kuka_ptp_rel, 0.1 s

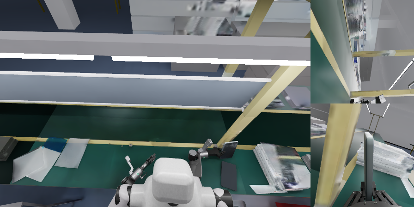R joints -1 -7 6 -85 -13 12 -76, 363 -459 114, 16 -99 0, -94 -16 31, 12. L joints 43 28 6 -114 -97 23 -26, 299 98 112, 73 -68 0, 0 0 100, 44. Camera -80 79 1245, 63 2 -78, 4 -100 0

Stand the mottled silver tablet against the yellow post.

R: PTP_REL {A1 1.26, A2 -0.05, A3 0.37, A4 1.62, A5 0.05, A6 -0.06, A7 -0.53}
R: GRIP(0.0)
L: GRIP(44.5)
